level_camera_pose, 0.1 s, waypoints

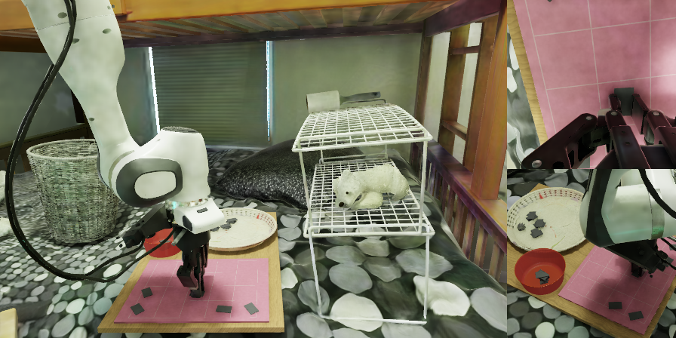R -138 455 627, 0 100 0, 16 0 99, 18. Camera 488, -1 29 96, 100 4 0
R466614407500600500516500599018

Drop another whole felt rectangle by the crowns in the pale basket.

R466610409501600500517500599000
